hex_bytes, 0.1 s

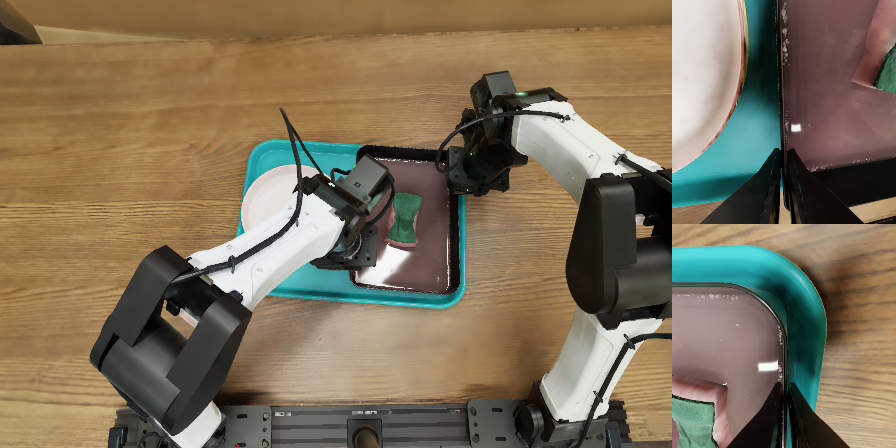R 203 751 325, -19 98 -1, 98 19 -8, 3. L 12 739 192, 14 99 -2, 99 -14 -7, 3. Camera 788, -2 95 33, 100 2 0

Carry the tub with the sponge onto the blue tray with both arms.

800800800800800800FFF8018037FC800800800FFF
